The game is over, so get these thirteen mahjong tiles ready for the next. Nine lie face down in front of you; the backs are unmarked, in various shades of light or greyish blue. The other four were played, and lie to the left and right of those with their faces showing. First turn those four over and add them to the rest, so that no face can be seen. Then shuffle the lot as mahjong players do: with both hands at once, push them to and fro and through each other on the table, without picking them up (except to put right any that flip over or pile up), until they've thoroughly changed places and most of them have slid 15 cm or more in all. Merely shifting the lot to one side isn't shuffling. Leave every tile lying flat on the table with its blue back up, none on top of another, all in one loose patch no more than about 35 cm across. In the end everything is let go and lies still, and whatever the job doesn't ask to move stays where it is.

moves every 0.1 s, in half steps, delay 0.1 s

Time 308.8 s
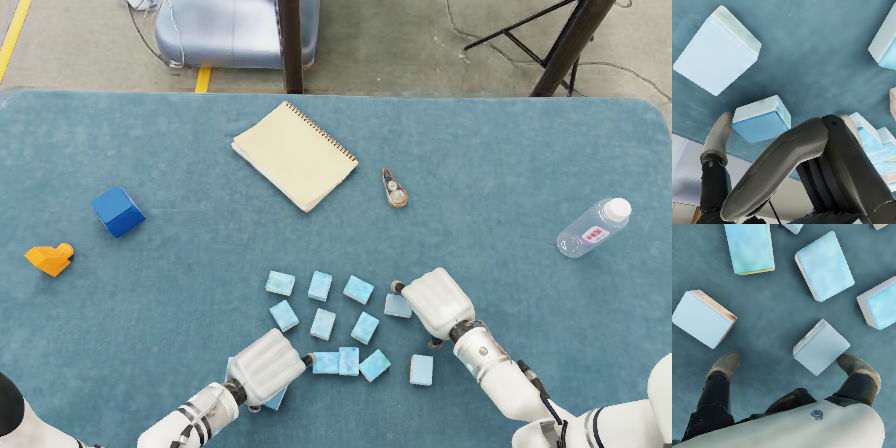C568 R547715290500600500447500585095e595613250 L489715266527592471572501570094e431611249

R555502441498504500500 L545498566
R552502462498508500500 L551500567500498500500
R547500484500510498500 L553500569
R540502494500512500500 L553500567500498500500
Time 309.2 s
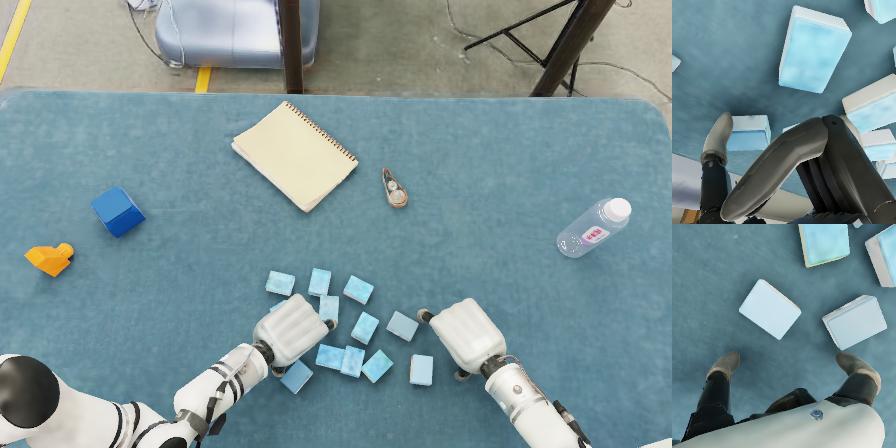C568 R558715279500600499450501587095e603614245 L498715281527592472569501572094e439610251

R531500489500508500500 L557500563
R527500479 L561500559
R505500478500498500500 L545502556498498500500
R487500481500494500500 L527502555498496500500
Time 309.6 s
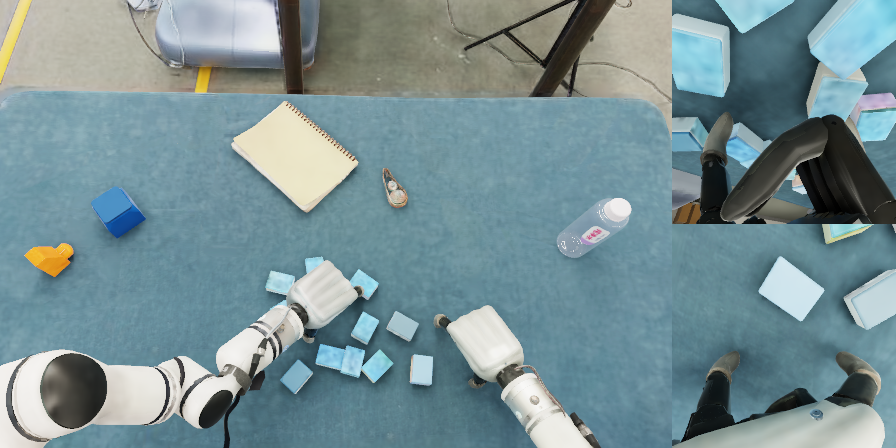C568 R563715277500600499453501588095e606614243 L509715294528592473568501573094e448610253

R452498498500486500500 L489502556500492502500
R427500511500480500500 L463500552500488502500
R407498524500478502500 L433502553500482502500
R405500527500478500500 L417500554500480500500
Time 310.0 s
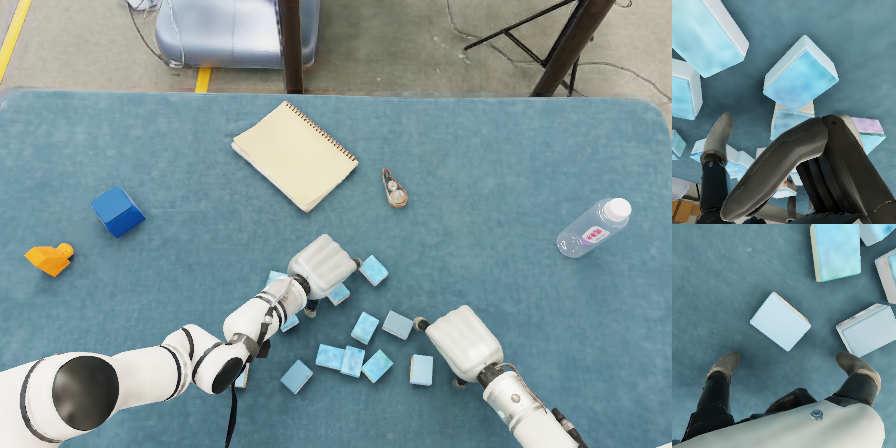C568 R553715277500600499445501583095e602615246 L506715306530592474563501578094e449612253

R400498529500480500500 L409500554500478500500
R400498529500482500500 L409500554502480502500
R401498527500484500500 L410500546500480502500
R403500525500484500500 L408502540500480502500
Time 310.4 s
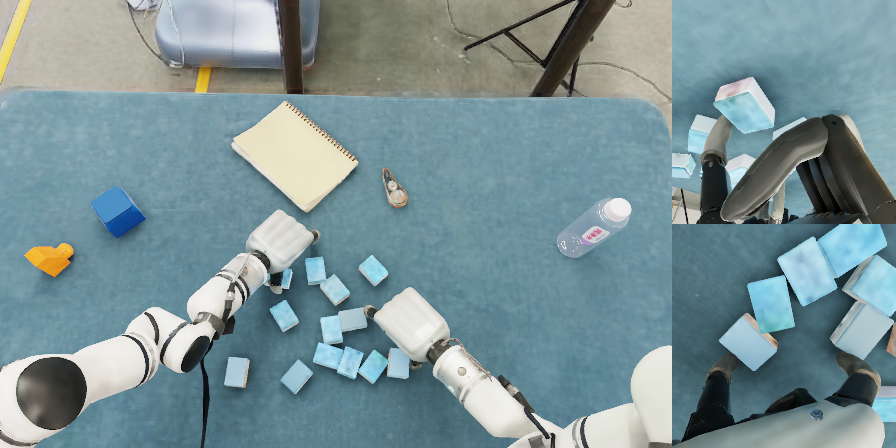C568 R533715284501600499434501575095e590614252 L489715316534592479550501587095e442613251

R409500522500486500500 L407502516500480500500
R415500518500488500500 L406502493500482500500
R437500509500490502500 L421502472500488500500
R460500500500492502500 L438498461500492502500
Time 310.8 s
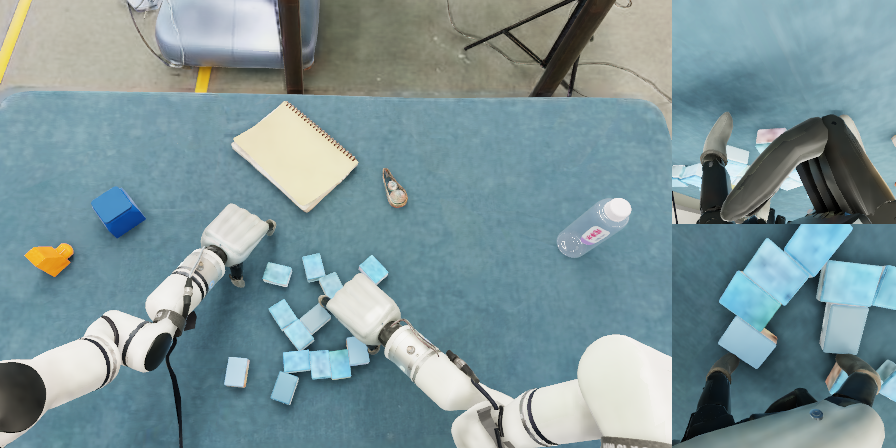C568 R516715288501600499428501569095e579614255 L471715318536592484539501592095e434612249

R497502486 L473500445500498500500
R519500473 L497498440500504500500
R554502459500504498500 L531498433500514500500
R578500454500506498500 L551496436502518500500
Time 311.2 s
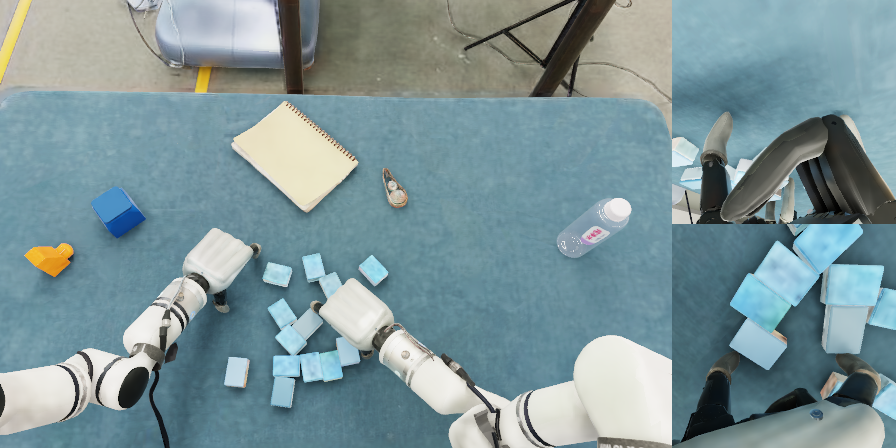C568 R516715285500600500426501567095e580615255 L468715306535592483540502591095e428609248

R589502448498508500500 L563500433500522500500
R591502448498508500500 L567500431498524498500
R590502458498510500500 L561500435500522500500
R587502472500514500500 L555502441500520500500
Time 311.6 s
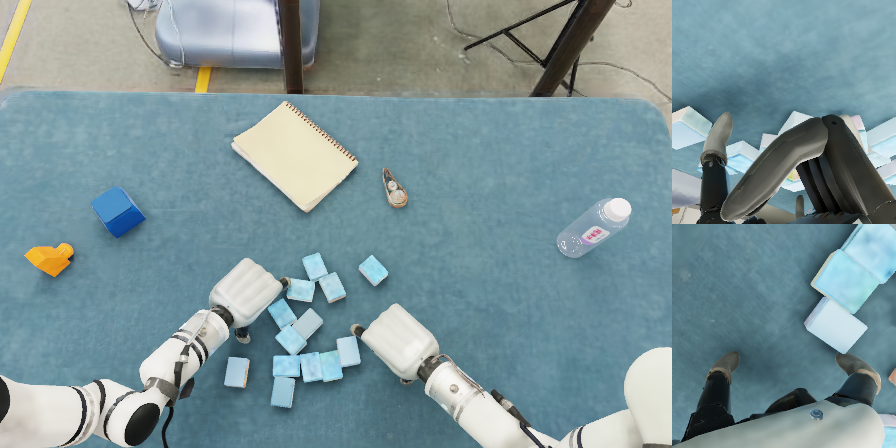C568 R533715275500600499430501571095e592615251 L481715292532592478554501584095e429609248

R572500497500518500500 L531502441500516498500
R555500515500518500500 L507500442500512500500
R522498539500514500500 L471502439
R499500554500510500500 L445500437
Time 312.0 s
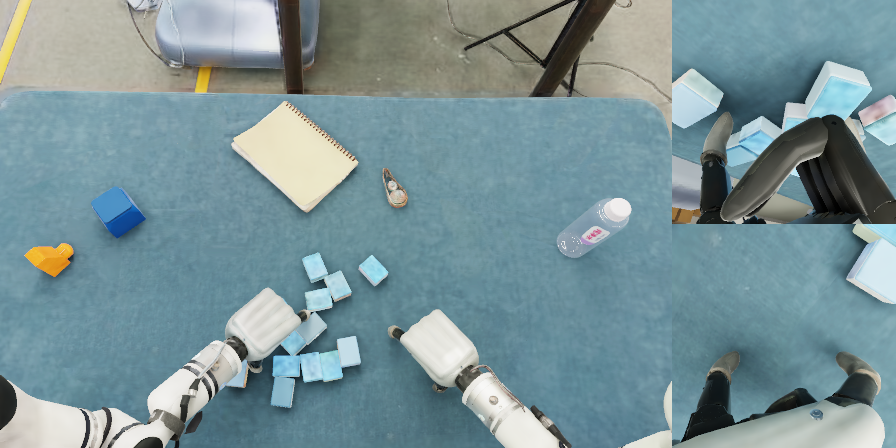C568 R546715275500600498438501579095e599615247 L486715280530592474563501578095e428610248

R467496570 L422502446500492500500
R448498576 L416502454500488500500
R434496579 L427502476500486502500
R434498579 L440502493500484502500
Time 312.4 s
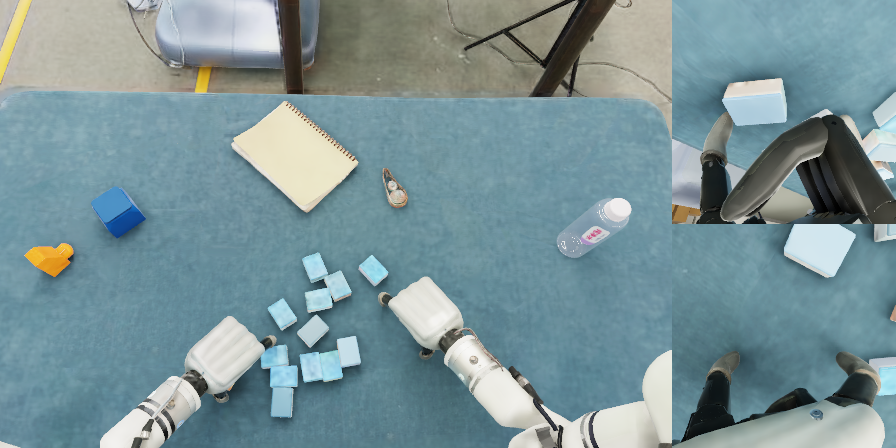C568 R540715290500600498441501581095e592613251 L471715269531592476559501581095e419611242

R440500573 L471498515500488500500
R447500570 L493500528500494500500
R474500551500502498500 L528498549
R494500538 L549498558500504500500
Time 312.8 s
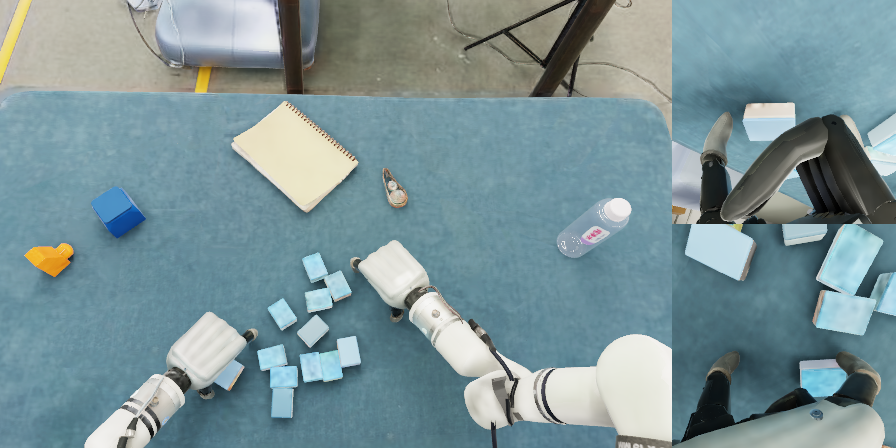C568 R529715304500600499441501581095e583613254 L467715273532592478553501585095e418610242

R527502515500506500500 L567498561500508500500
R552500502502510500500 L567500565500508500500
R571500481500512500500 L569500561
R576502464498512500500 L563502557500506500500
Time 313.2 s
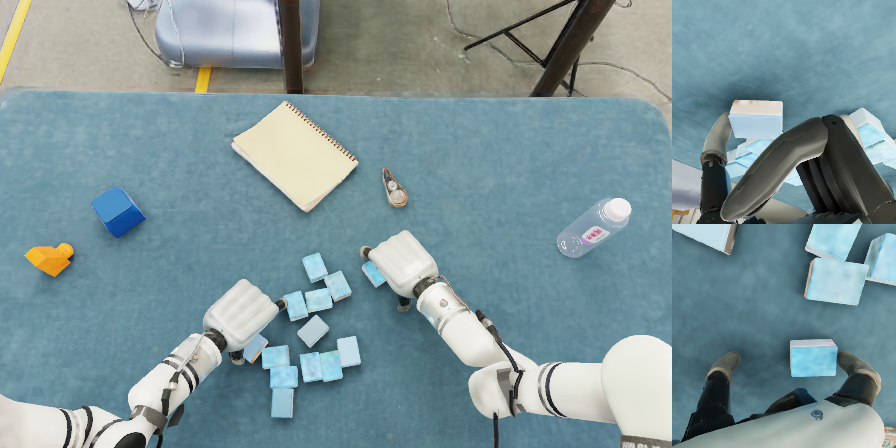C568 R535715307500600499446501584096e585613254 L479715287532592477556501583095e427609247

R556502467498508500500 L548502536
R535502478500504498500 L529502521
R514500491 L512502509
R506502496 L504500502
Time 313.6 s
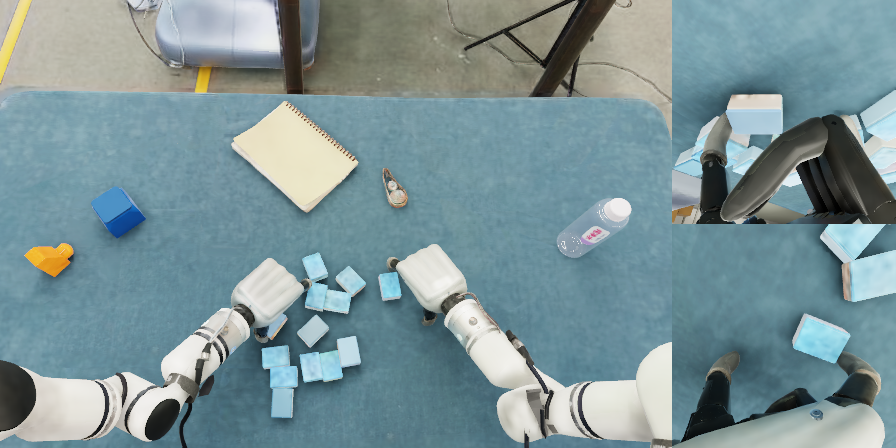C568 R545715302500600499450501586096e591612252 L488715294531592477558501582095e434610250

hold
hold
R497500482500498500500 L486502507500496502500
R494500466500494500500 L469502517500492502500
R483502433498486500500 L440500535500484500500
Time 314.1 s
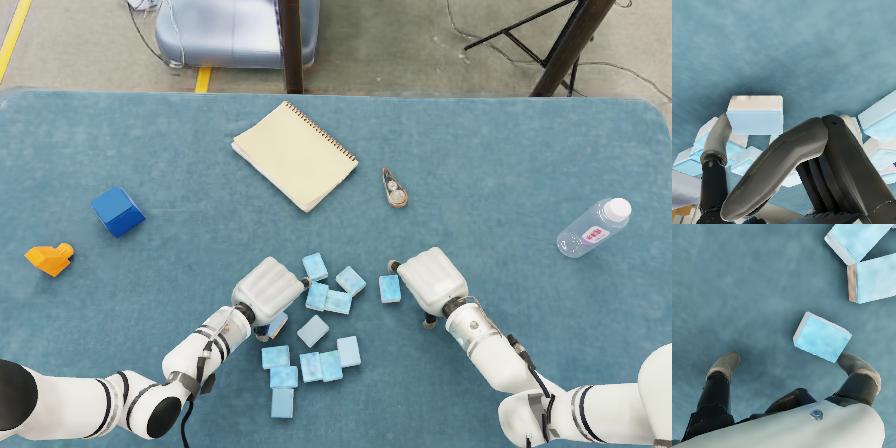C568 R544715300500600499449501586096e592613252 L487715295532592477557501582095e434610250

R478500413498482500500 L420500546500478500500
R475500401498480502500 L418500542500478502500
R477500401500478502500 L428500533500482502500
R475502399498474500500 L451500510500488500500
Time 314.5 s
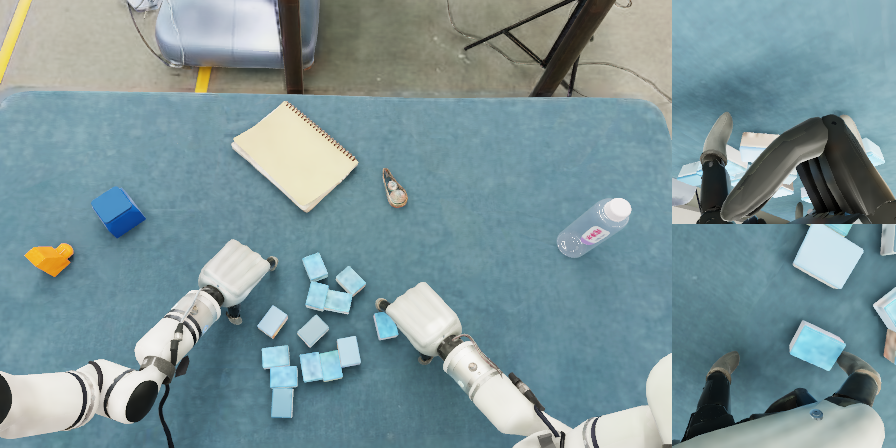C568 R540715283501600500437501578096e595614250 L472715303535592481544502590095e429609248

R473504399498474500500 L470500491
R478502413498476502500 L500500460500504500500
R486504425498480502500 L517498445502512502500
R506502456500492500500 L535500430500518500500
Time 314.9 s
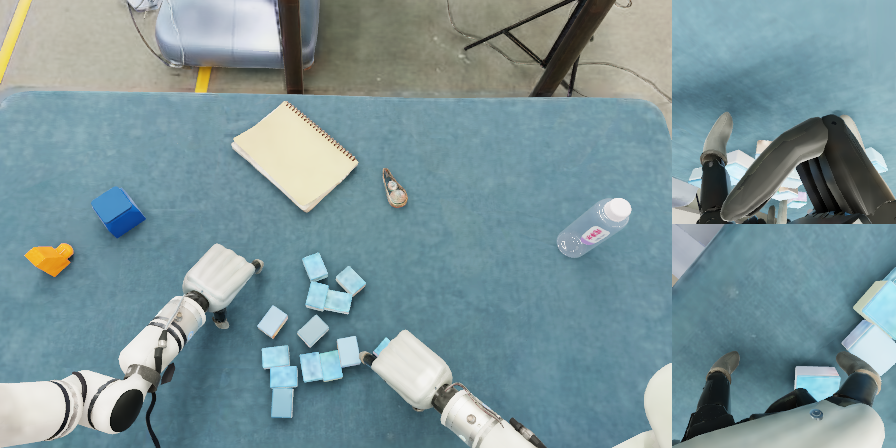C568 R535715264501600499424501565096e596617248 L469715299534592482544502590095e426609247

R519502475 L542498424500520500500
R541500512500512500500 L546498420500522500500
R556498535500524500500 L548500420500524500500
R561498565500530498500 L550502416500526500500
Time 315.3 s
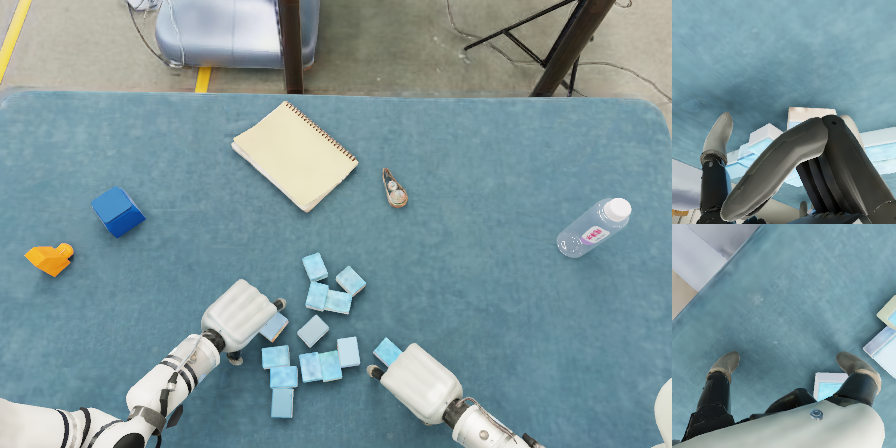C568 R540715262500600499426501568096e599617246 L478715283531592477557502582095e426609247

R554498583500532500500 L552500414500526498500
R552498593502532498500 L554500417500528498500
R550498590502530498500 L554502417498528500500
R544498586502528500500 L553502436498524500500
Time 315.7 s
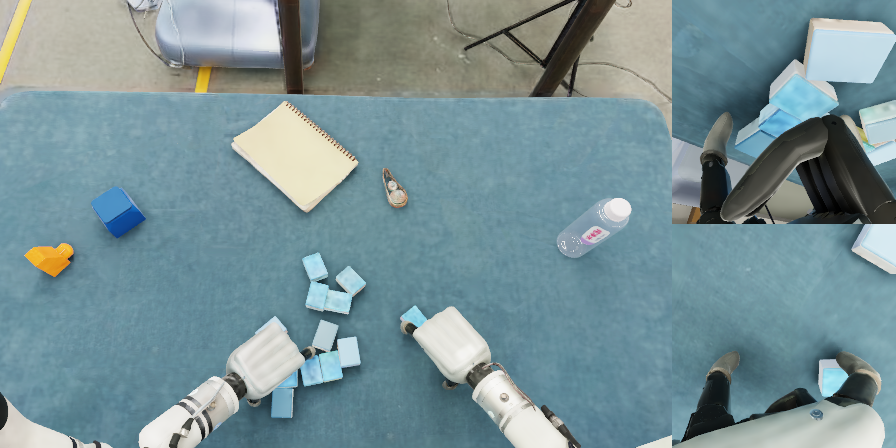C568 R552715278500600498444502583096e601614246 L489715265526592471573502569095e428612247

R544498586502526498500 L552500454500520498500
R523500569500516498500 L547500490500512500500
R505498554502506500500 L543500514
R490498550 L530498551502494500500
